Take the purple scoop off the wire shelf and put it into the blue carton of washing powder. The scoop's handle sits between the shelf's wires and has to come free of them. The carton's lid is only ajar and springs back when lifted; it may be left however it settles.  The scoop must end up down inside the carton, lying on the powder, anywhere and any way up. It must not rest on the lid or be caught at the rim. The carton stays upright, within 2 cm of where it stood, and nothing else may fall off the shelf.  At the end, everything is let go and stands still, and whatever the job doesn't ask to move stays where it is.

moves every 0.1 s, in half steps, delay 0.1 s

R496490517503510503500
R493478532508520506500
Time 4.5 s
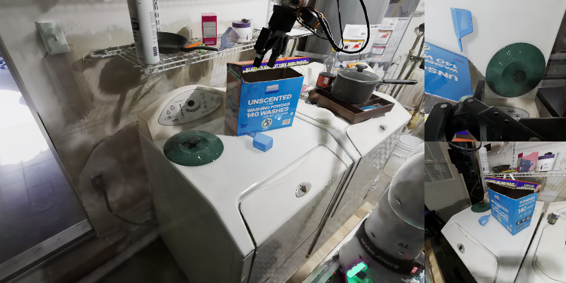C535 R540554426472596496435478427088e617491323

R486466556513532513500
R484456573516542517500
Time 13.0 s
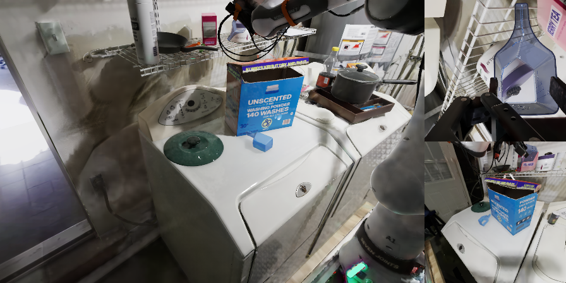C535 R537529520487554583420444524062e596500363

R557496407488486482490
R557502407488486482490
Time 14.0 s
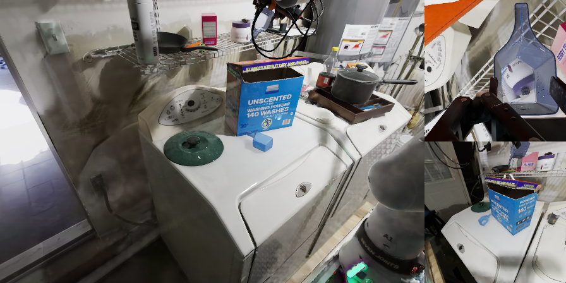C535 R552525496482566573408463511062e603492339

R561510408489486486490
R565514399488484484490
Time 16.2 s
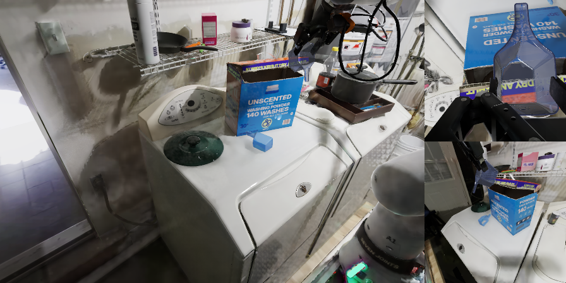C535 R579548448485588544403496475062e617495303

R519532483499496494490
R519528485499496494490
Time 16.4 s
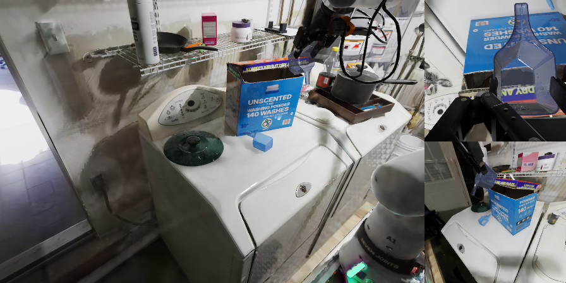C535 R579551448486589543404498473062e617495303

R518528488499496494490
R518528490
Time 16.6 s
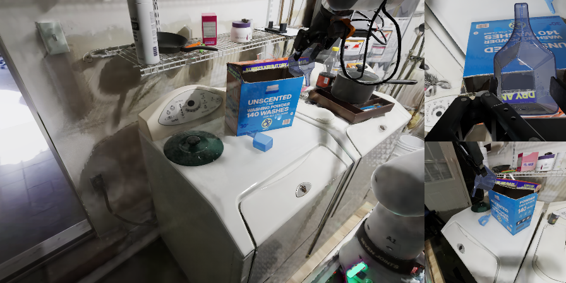C535 R579552447486590542404498472062e617495303

R518524490
R517518492
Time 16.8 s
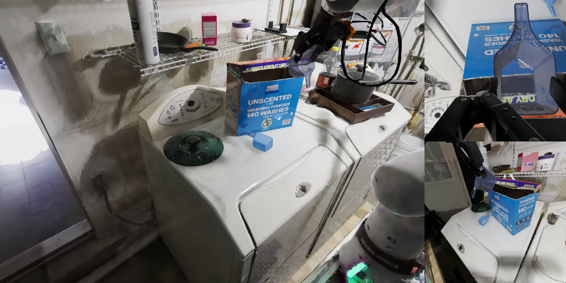C535 R580553447486590541404499471062e617495303

R515514495
R515510495
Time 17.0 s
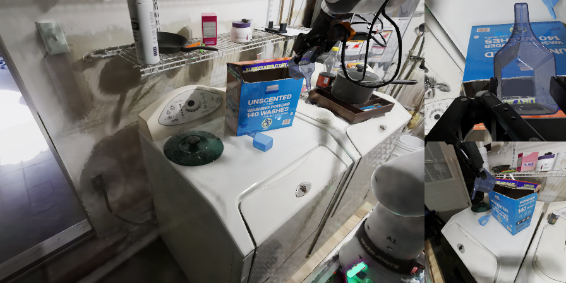C535 R580554446486590541404499470062e617495303

R516510496
R516508496
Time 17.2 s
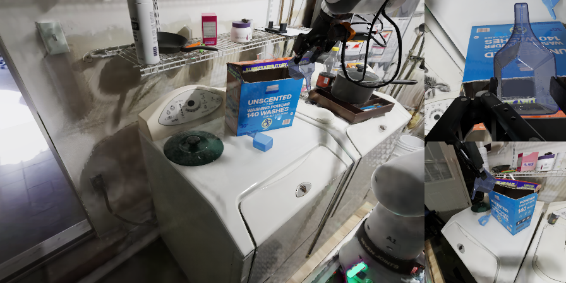C535 R580554446486590541405499470062e617495303

R511506495
R505502497
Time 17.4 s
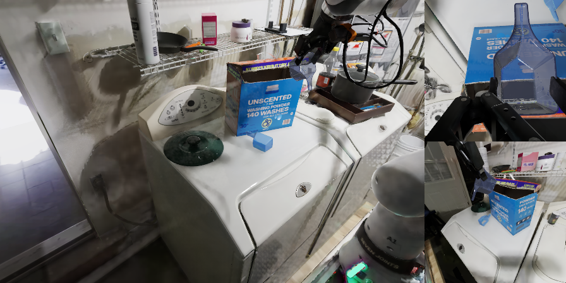C535 R581555446487590541405500470062e618495303

hold
hold
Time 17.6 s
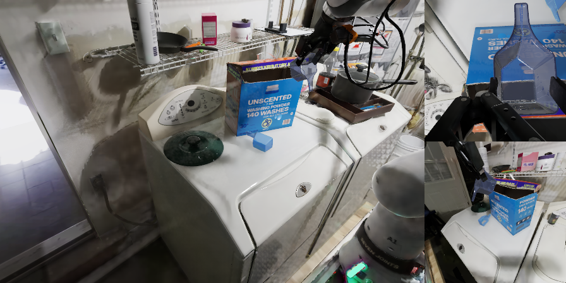C535 R582555446487590541405500470062e619495303

hold
hold
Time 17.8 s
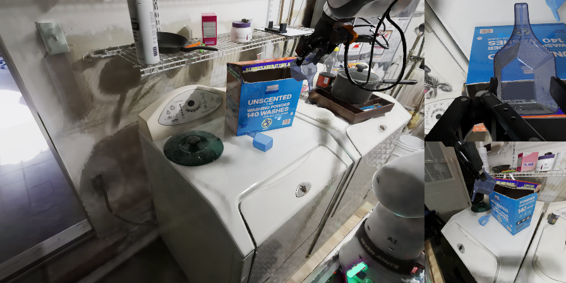C535 R582555446487590542405500470062e619495302

hold
hold
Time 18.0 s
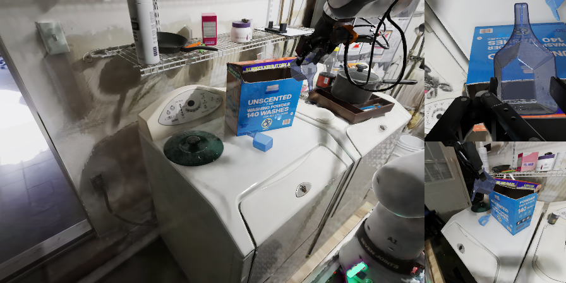C535 R582555446487590542404500471062e619495302

hold
R496530511493500497490
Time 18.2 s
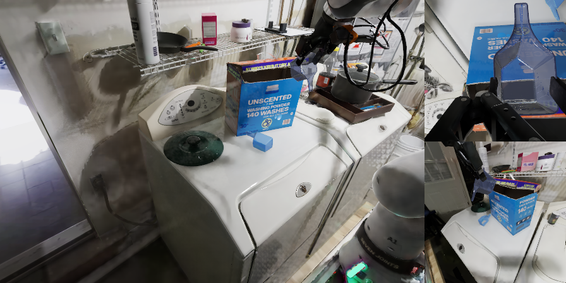C535 R582555446487590542404500471062e619495302

R490558521489498496490
R489570525487498495490
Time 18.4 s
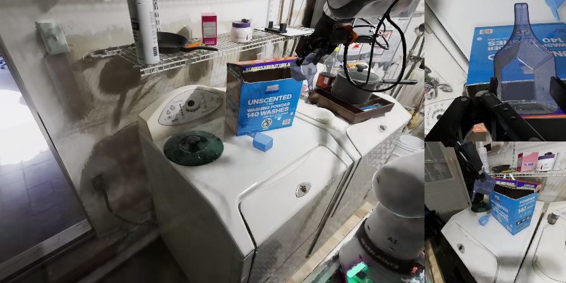C535 R582556446487590541404500471062e619495302

R485570542489498496490
R482562555493500497490
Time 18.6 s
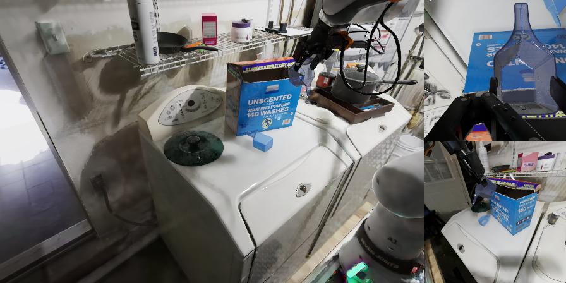C535 R581561447488592538404500470062e618494305

R482540566
R480518572
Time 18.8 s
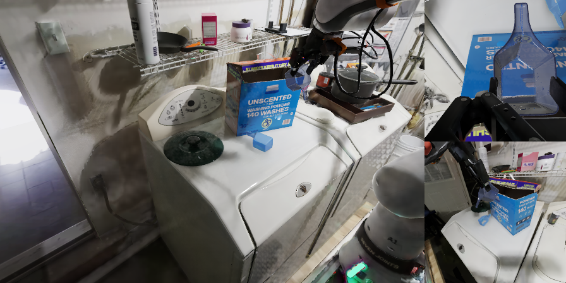C535 R579567450489592537405500470062e616493311

R481484570
R482460566
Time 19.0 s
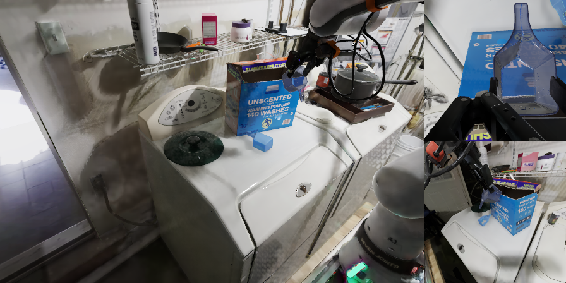C535 R578568453489592537405501470062e615492314

R482430566500500502490
R482412566
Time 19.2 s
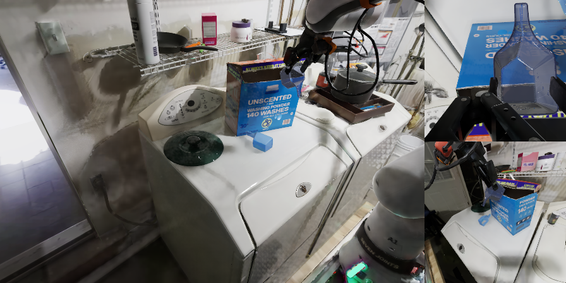C535 R577565458489592539404501470062e614491317

R478402573503500503490
R474398584505500505490
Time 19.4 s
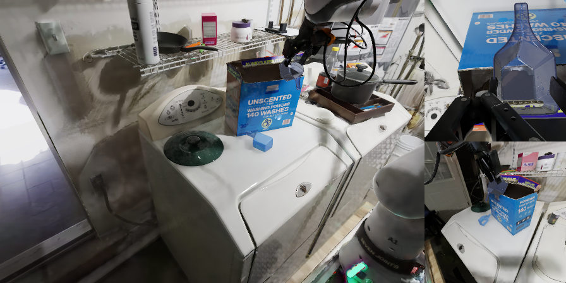C535 R576558462489591541404502470062e614491320

R468422593508500506490
R465446600508500506490
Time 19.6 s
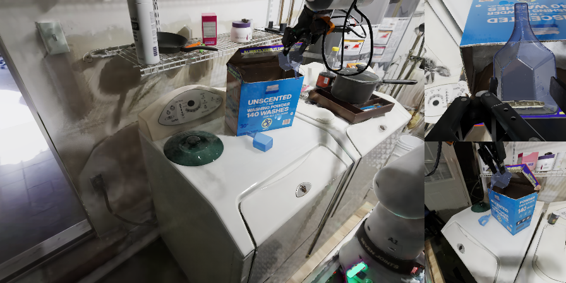C535 R575550467488589544404502470062e613491322

R469470589506500507490
R468496595506500507490
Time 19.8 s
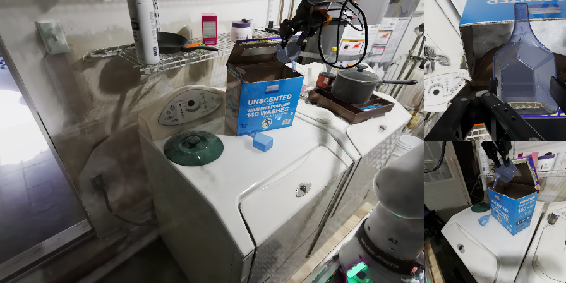C535 R573546473488588547404502471062e611491326

R466512602506500507490
R472514582503498505490
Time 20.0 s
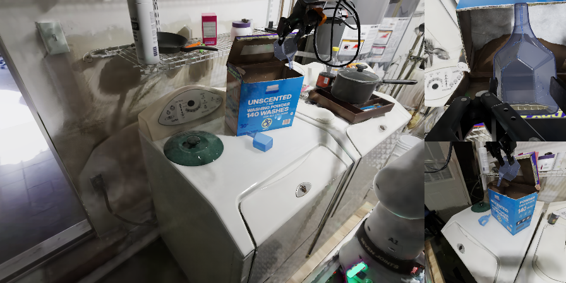C535 R571545478487587548404502471062e610491330

R477538569499498504490
R480558556497498503490
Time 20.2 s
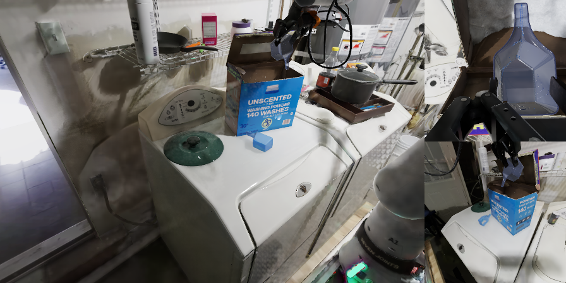C535 R570547483487586549404502471062e608491335

R485550544
R489554533492498502490
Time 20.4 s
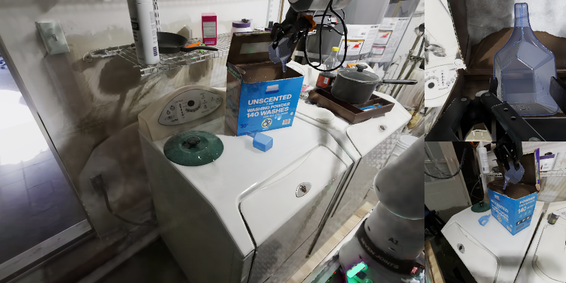C535 R569551485487587548404502471062e607492338

R491556525488498501490
R493540522485526516490
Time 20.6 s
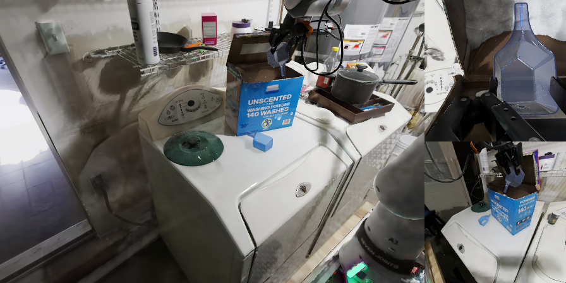C535 R569556486488588547404502471062e606492340

R492522520485554532490
R494508518482590549490
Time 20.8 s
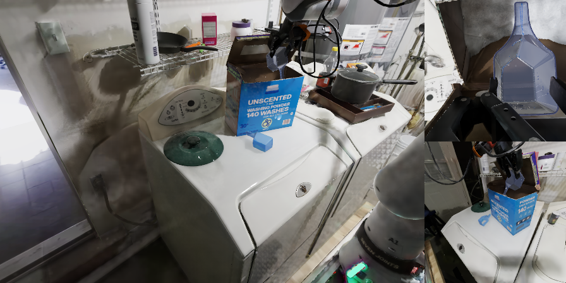C535 R568559487488589545403499478062e605492342

R495500513481612560490
R497498513478626566490
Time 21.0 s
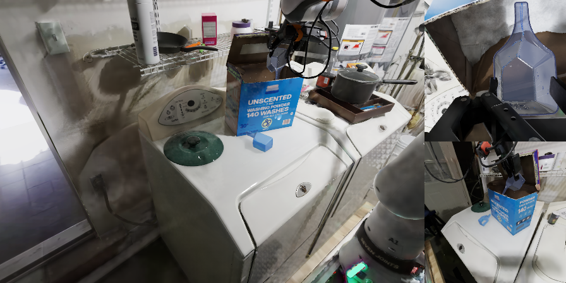C535 R568560487488589545401487500062e605492343

R496500511477634571490
R496530511481596552490
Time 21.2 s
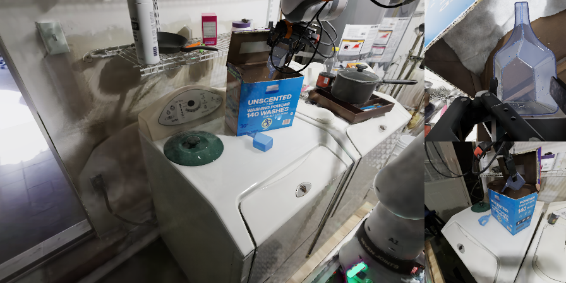C535 R568560488488588545410472532062e605492343

R496560509487558532490
R496558509492528518490
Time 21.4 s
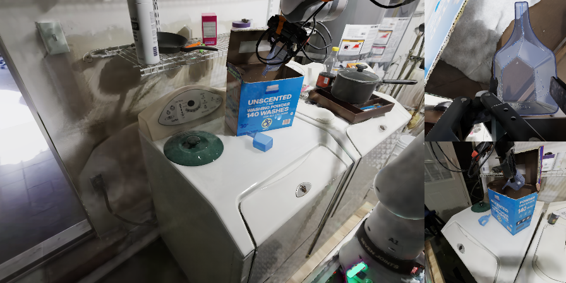C535 R568562488488589545427462556062e605493343

R496572509494512512490
R496578509495506507490
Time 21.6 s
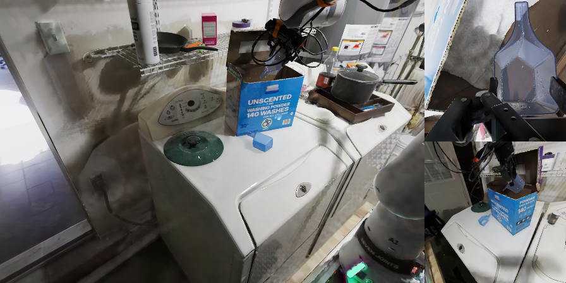C535 R568565488488589544429461559062e604493344

R497572507497504507490
R499564506497502505490
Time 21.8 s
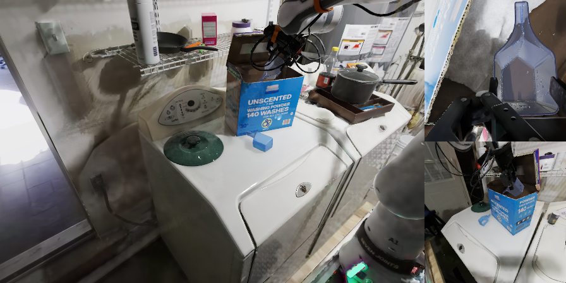C535 R568570488488589544430461560062e604493345

R499542506502474491490
R499522506505446478490
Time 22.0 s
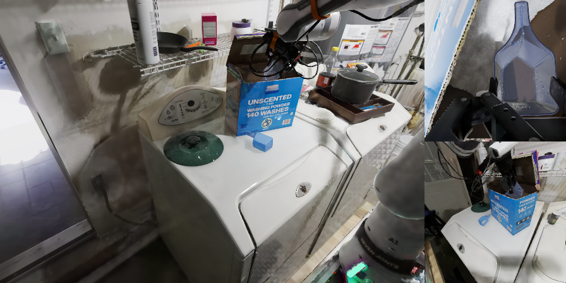C535 R568575488488589544429461559063e603493347

R499510506512408460490
R499504506515384447490
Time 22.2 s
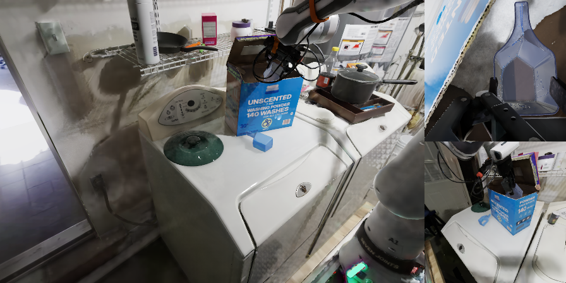C535 R568576488488589544419466548063e603494347

R502504508517370441490
R501504506517368439490
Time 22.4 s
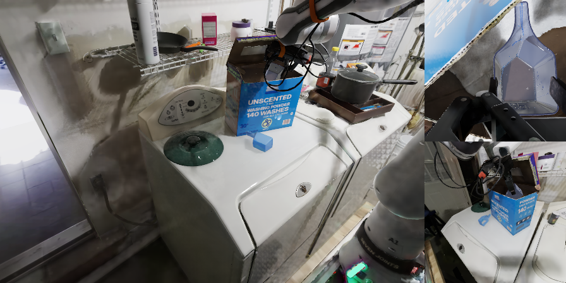C535 R568576488488589544405477522063e603494347

R501504506512400454490
R503530503515440474490
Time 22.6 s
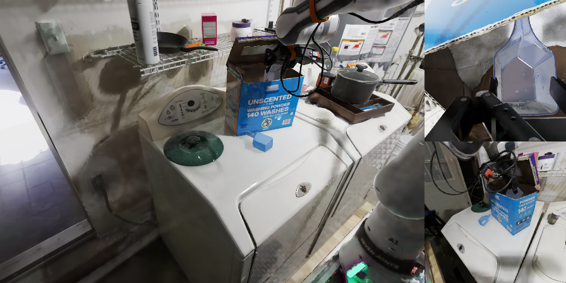C535 R568576488488589544401492490063e603494347

R503548503515470493490
R504558499514484499490
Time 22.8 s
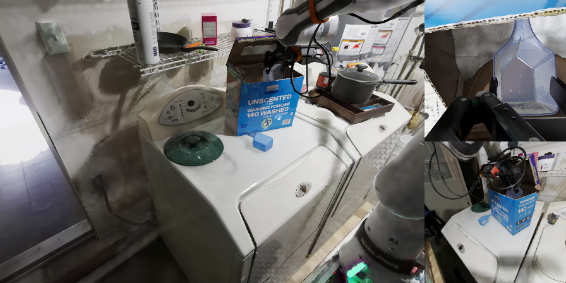C535 R567577488488588546403499476063e603494347

R505560495511490504490
R505552497509494504490
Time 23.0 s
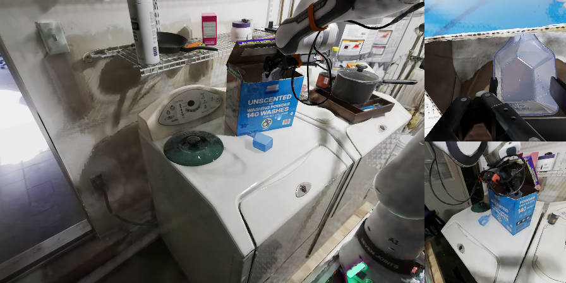C535 R567581488486586549404501472063e603494347

R505542497509496504490
R506536499507496503490
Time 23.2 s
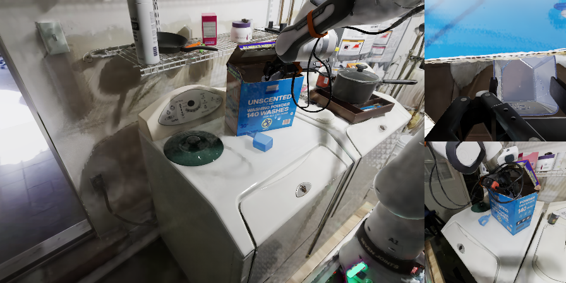C535 R567585487485585551404500472063e603494348

R506530501505496503490
R505526503
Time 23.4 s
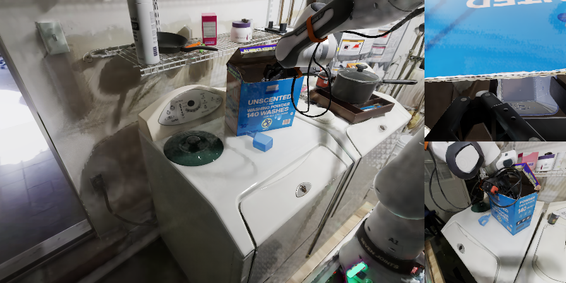C535 R568587487485584553404500471063e603494348

R505524505502498502490
R503526505
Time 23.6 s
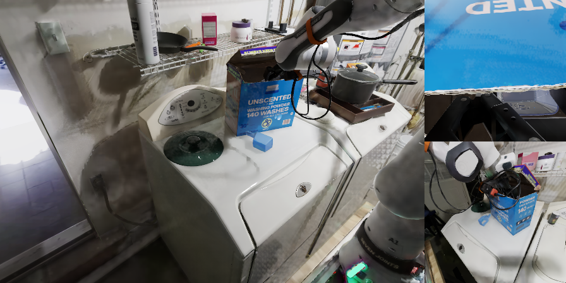C535 R568588487484583553404500471063e603494348

R503528505502498502490
R504524507
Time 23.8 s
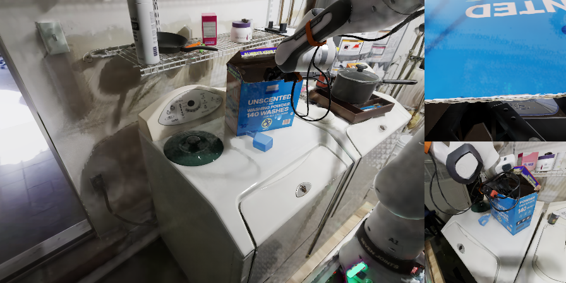C535 R568590486484582554404500471063e603494348

R504518507
R504512507
